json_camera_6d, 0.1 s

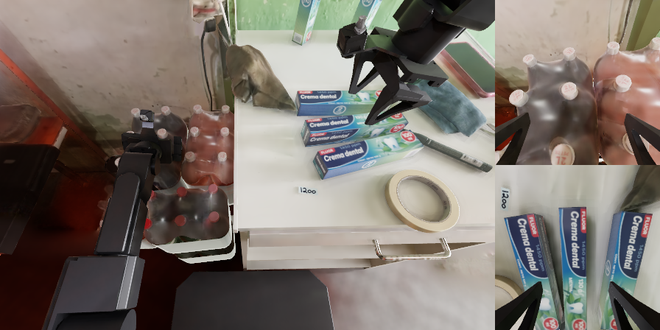R 192 -102 361, -23 53 82, -12 -85 51, 69. L -256 -75 637, -10 -45 89, 99 6 14, 99. Base. Camera 341, 1 -51 -86
{"right": {"position": [0.192, -0.102, 0.361], "rotation": [-0.965, -0.022, -0.261, -0.120, -0.849, 0.514], "gripper": 0.069}, "left": {"position": [-0.256, -0.075, 0.637], "rotation": [0.117, -0.890, -0.442, 0.988, 0.059, 0.142], "gripper": 0.099}, "base": [0.000, 0.000, 0.000]}

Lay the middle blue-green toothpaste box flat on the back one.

{"right": {"position": [0.189, -0.098, 0.365], "rotation": [-0.969, -0.002, -0.248, -0.128, -0.852, 0.508], "gripper": 0.070}, "left": {"position": [-0.256, -0.075, 0.637], "rotation": [0.116, -0.891, -0.440, 0.988, 0.059, 0.142], "gripper": 0.099}, "base": [0.000, 0.000, 0.000]}
